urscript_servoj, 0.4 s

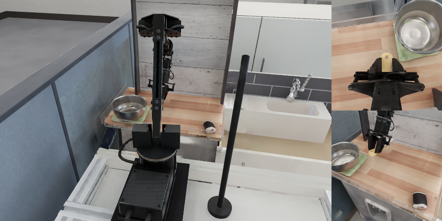R joints 9 34 -3 9 86 13, 317 69 53, -50 8 -87, 15 99 0, 24. Camera -455 -116 505, 82 17 -54, 20 -98 0
servoj([0.1508, 0.5951, -0.0571, 0.1617, 1.5054, 0.2286])
rq_move(146)

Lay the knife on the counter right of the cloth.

servoj([0.1256, 0.4398, 0.2492, 0.1108, 1.3764, 0.1296])
rq_move(255)
